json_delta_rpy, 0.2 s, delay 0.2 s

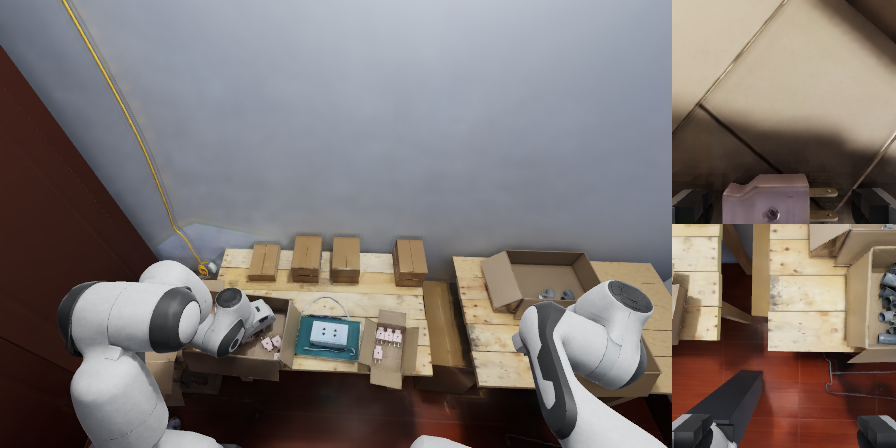R 259 -535 331, 0 2 -100, 2 -100 -2, 78. L 374 265 19, 0 0 -100, 60 -80 0, 76. Camera -41 -50 1140, 63 3 -77, 5 -100 0

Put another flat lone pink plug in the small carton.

{"left": {"grip": 0.67}}
